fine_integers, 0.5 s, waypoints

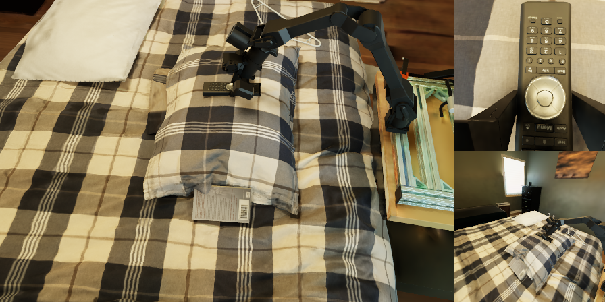R 523 -25 215, 45 8 -89, 16 -99 -1, 45. Camera 381 857 1084, 11 -59 -80, -98 -18 0
52299,-2498,21545,-29970,-2337,-7167,4499

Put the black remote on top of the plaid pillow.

52386,-2486,21191,-29968,-2371,-7278,27
